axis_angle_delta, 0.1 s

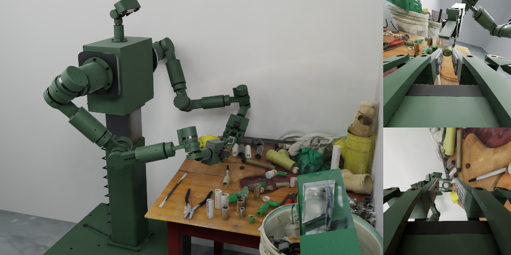R 498 10 138, 11 95 -28, -18 -25 -95, 35. L 489 54 131, 3 -96 -27, -97 -9 22, 19. Camera 951 -1675 871, -32 88 -34, 94 35 0

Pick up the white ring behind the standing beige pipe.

right position: 0.8 -2.7 0.4; rotation: -0.83 -0.56 0.01 3.8; gripper: 3.6
left position: -1.3 3.4 -0.3; rotation: 0.69 0.40 0.61 5.2; gripper: 1.2
